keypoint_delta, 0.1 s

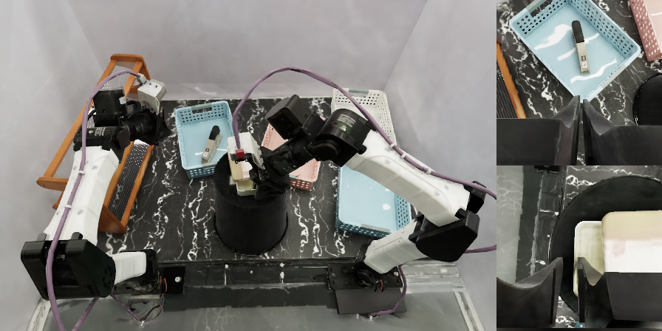R 14 565 323, -71 70 -12, -14 3 99, 17. L -230 590 532, 42 51 75, 88 -1 -48, 0. Camera 864, -1 82 57, 100 1 0

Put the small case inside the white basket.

R497498503494497521500496488
